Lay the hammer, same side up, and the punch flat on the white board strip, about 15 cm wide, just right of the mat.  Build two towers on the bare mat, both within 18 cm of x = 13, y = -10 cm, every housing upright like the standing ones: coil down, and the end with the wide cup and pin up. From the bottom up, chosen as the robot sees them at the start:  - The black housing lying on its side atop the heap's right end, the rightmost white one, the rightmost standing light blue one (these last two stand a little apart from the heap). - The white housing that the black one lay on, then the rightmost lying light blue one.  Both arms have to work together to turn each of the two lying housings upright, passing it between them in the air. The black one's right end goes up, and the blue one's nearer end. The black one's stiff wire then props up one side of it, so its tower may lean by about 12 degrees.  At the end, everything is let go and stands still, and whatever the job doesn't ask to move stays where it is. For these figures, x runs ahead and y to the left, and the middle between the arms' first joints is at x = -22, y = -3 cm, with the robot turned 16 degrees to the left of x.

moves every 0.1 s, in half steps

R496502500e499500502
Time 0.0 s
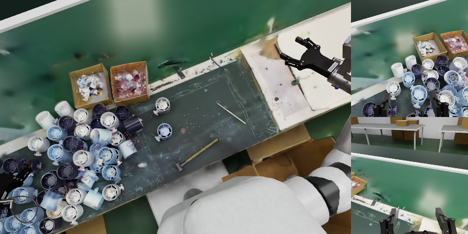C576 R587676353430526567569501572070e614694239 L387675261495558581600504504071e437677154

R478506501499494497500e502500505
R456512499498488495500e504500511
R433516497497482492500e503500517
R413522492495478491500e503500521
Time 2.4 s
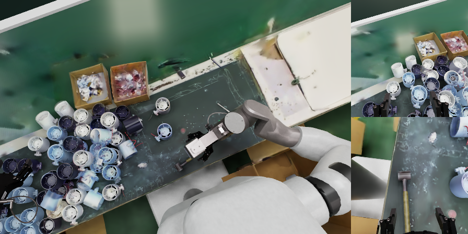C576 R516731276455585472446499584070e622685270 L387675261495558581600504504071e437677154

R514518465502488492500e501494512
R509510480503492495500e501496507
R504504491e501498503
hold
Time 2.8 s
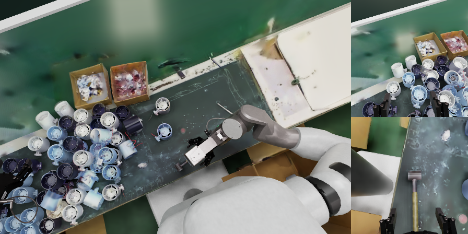C576 R517733271460587470441500581070e622684271 L387675261495558581600504504071e437677154

hold
hold
hold
R490518493500500500460
R479534488500500500460
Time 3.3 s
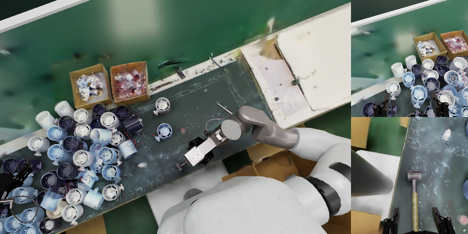C576 R516735270460587471441500581049e621685271 L387675261495558581600504504071e437677154

R477538483497500501472e487504514
R480536486497500501491e492496523
R490534493
R488530492
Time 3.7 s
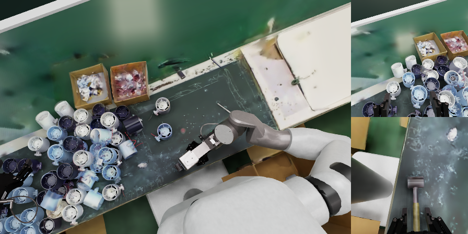C576 R513742268460587470441501581031e619685273 L387675261495558581600504504071e437677154

R490516493500500500470
R495504497500500500470e498498508
R499500502502500501481e502494510
R501500503502500501490
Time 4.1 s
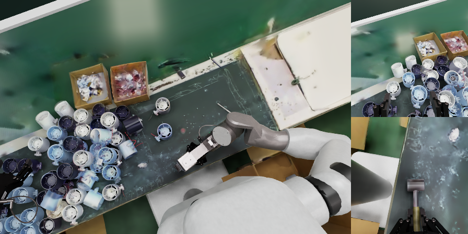C576 R512743267460587470441500581012e618686274 L387675261495558581600504504071e437677154

R500500500500500500489
R500500500500500500489
R495486502
R489470504
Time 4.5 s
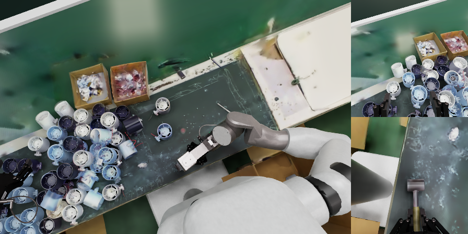C576 R512743268460587470441501581012e618685274 L387675261495558581600504504071e437677154

R480444506
R472430507e478486551
R479450508e484484543
R491482509
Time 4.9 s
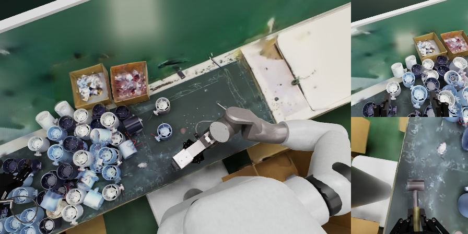C576 R508732268460587470441500581012e615684281 L387675261495558581600504504071e437677154

hold
hold
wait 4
R516498518500506500490
R529498536500514500490
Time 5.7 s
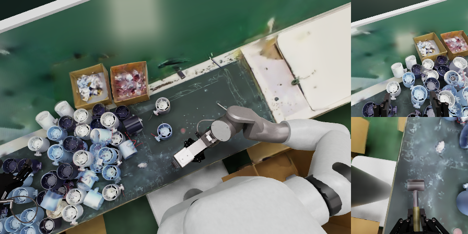C576 R510732271459587471443500582012e617682281 L387675261495558581600504504071e437677154

R543502554500520500490
R546502557500522500490e555458491
R551504561501524498490e555454491
R535502539501514498490
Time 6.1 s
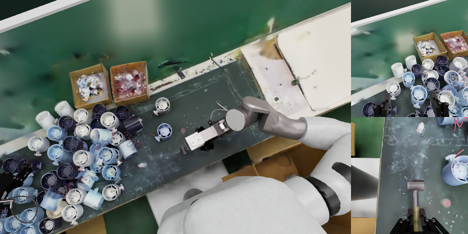C576 R517732281455586477455500589012e626676279 L387675261495558581600504504071e437677154

R536502537501514498490
R540500546500520500490
R552502558501526498490
R539504538501516498490
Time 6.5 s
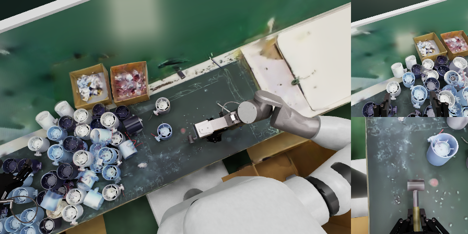C576 R524732290452586484468500595012e633670275 L387675261495558581600504504071e437677154

R540504537501516498490
R548502545498522499490
R558504556501526498490
R542506538501516498490
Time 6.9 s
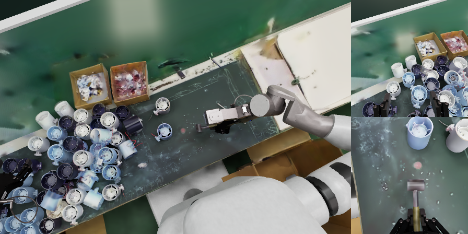C576 R533731299450586491482500598012e639663272 L387675261495558581600504504071e437677154

R544506534499516497490
R548502543498524499490
R561504553501528498490
R542506529501516498490
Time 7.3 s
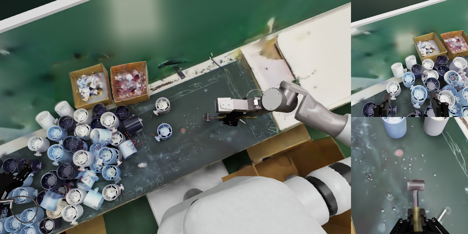C576 R542731308449586499498500600012e643656268 L387675261495558581600504504071e437677154

R543506527499516497490
R549502536498522499490
R561504549501526498490
R562506542500528500490
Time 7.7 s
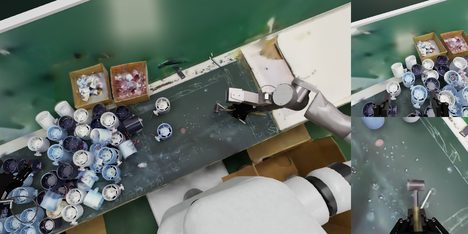C576 R552732316450586507513500599012e646654263 L387675261495558581600504504071e437677154

R563504541498530499490
R560504537498528499490
R559502539500528500490
R563502541500530500490
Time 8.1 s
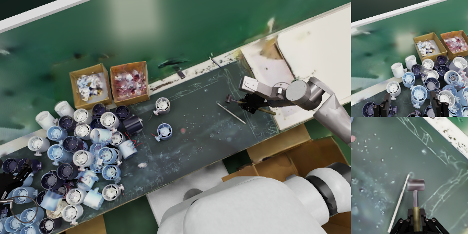C576 R563732324453586516532500595012e646657254 L387675261495558581600504504071e437677154

R558502536500526500490
R558502536500526500490
R564502539498530499490
R560502537500528500490
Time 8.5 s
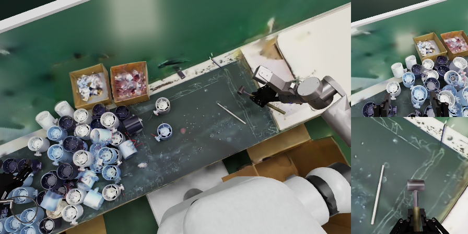C576 R573732330456587523548500588012e645660248 L387675261495558581600504504071e437677154

R557500538502528501490
R561500540500530500490
R557500538500526500490
R558498541502526501490
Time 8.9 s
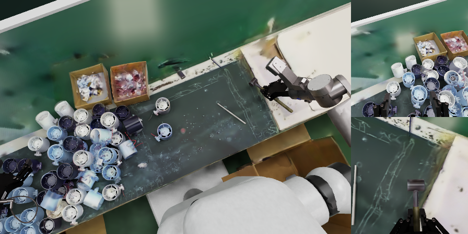C576 R586733338462587532565500576012e644664244 L387675261495558581600504504071e437677154

R562498542502530501490
R558498541500528500490
R556498540500528500490
R562498542502530501490
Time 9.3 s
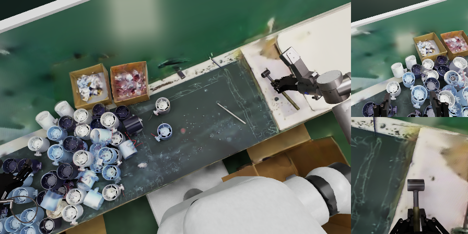C576 R596733345469587538577500563012e642667244 L387675261495558581600504504071e437677154

R555498537502526501490
R546516533502522501490
R543534531502520501490
R527544517499514502490
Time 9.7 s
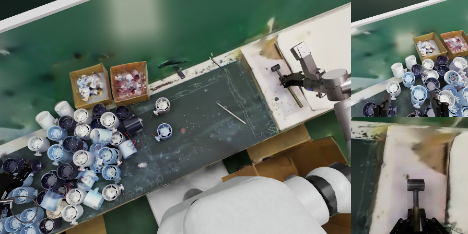C576 R607737352476587543587500549012e639672244 L387675261495558581600504504071e437677154

R513540510500506500490
R505524504
R502508501
R502500501500500500514
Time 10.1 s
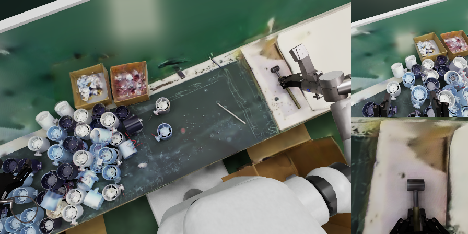C576 R608741352476587544588500547012e638674245 L387675261495558581600504504071e437677154

R502500501500500500514
R502500501500500500512
hold
hold
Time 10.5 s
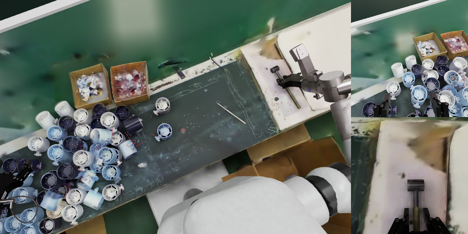C576 R608741352476587544588500547025e638674245 L387675261495558581600504504071e437677154

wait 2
R502486501
R502472501
R500452500
R498440499
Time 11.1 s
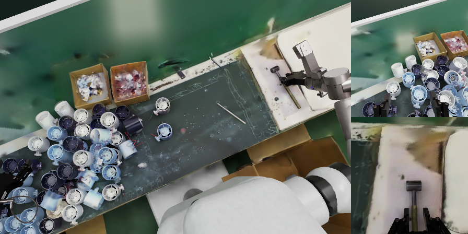C576 R608736352476587544588501547025e638673245 L387675261495558581600504504071e437677154

R497460501e513480500
R498486499e509486500
R502502496
hold
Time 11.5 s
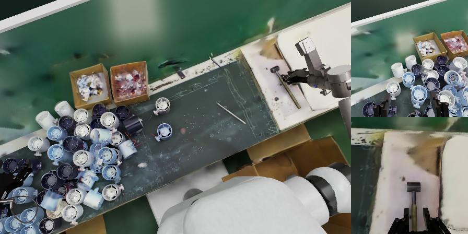C576 R608731353476587544588500547025e640670245 L387675261495558581600504504071e437677154

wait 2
R486500487497496496500
R473500474493490492500
R455500459487484490493
R448500451484480486493
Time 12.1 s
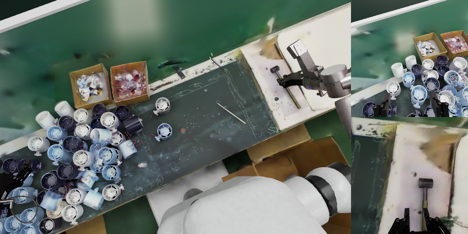C576 R602731347478591536584499553021e641668247 L387675261495558581600504504071e437677154

R456498462487484490495
R456500462489484490500
R451502455487484490500e512474530
R445500452487482490500e523442546
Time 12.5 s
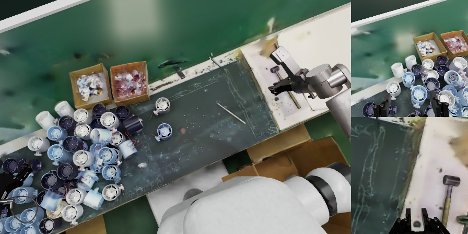C576 R592731338481595526578498562019e644663252 L387675261495558581600504504071e437677154

R448502451486484487500
R450506447486484487500
R448508447488482488500
R450508447490484489500
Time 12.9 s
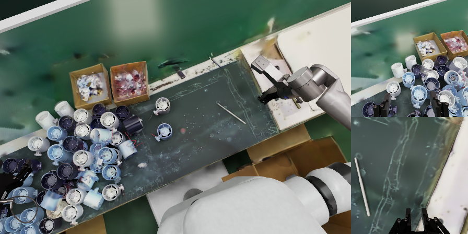C576 R582732328486598516571499570019e646651264 L387675261495558581600504504071e437677154

R449506449490486489500e493454567
R447506453491486491500e486434582
R453504460493488492500
R464504468495490491500
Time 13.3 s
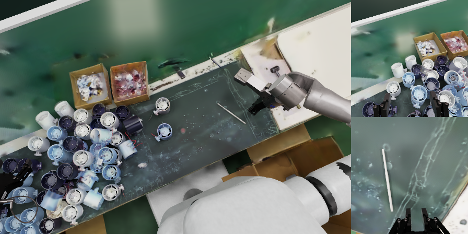C576 R573734318493599508566499575019e644644276 L387675261495558581600504504071e437677154

R459498479499492497500e483540516
R456498481499494502500e484522519
R473500487498496499500
R483498494
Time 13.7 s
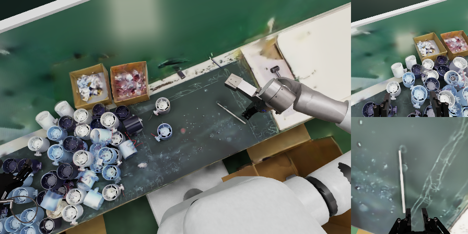C576 R567734314494600506563499577019e641649279 L387675261495558581600504504071e437677154

R485500495
R486502491500498500500e494500513
R486502487e493496514
R489498495498496499500
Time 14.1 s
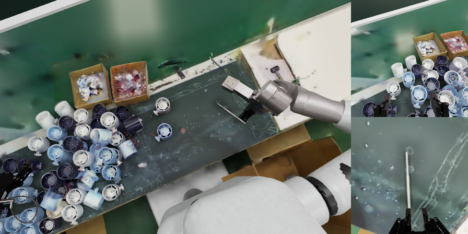C576 R565735312494600505562500578019e640650280 L387675261495558581600504504071e437677154

R491500496
R489502495
R490502493e494496513
R490500493e493492514
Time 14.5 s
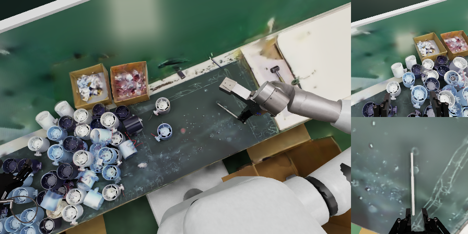C576 R563735311494600504562501579019e639651281 L387675261495558581600504504071e437677154

R496498500
hold
hold
hold
R488506507501498498500
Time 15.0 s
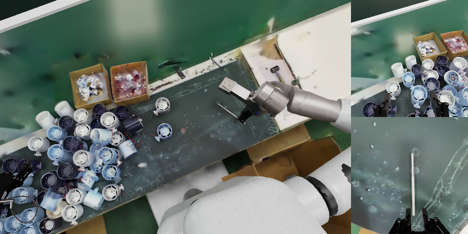C576 R563735311494600505561500579019e639651282 L387675261495558581600504504071e437677154

R474512512
R472522509
R481528508499498502500e483512518
R492530503e488500516
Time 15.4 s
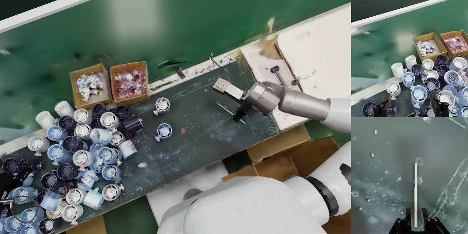C576 R559740313494600504560500580019e635656285 L387675261495558581600504504071e437677154

R497526505
R498526504
R496526498
R498520495498500499492e495494511
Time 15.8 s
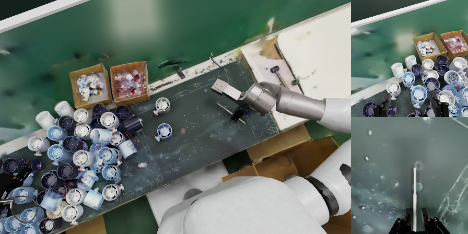C576 R558744314494600505560499580019e634657285 L387675261495558581600504504071e437677154

R500512496498500499492e496488514
R501506503500500500494
R501506503
R502504501498500499491
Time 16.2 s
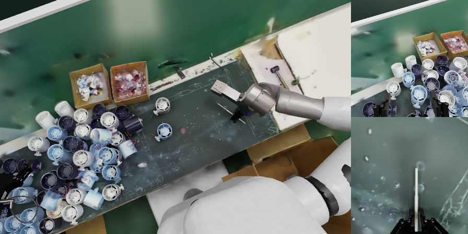C576 R558745313494600505560500580007e634656287 L387675261495558581600504504071e437677154

R501504498498500499492
hold
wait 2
R501490498
R501478498
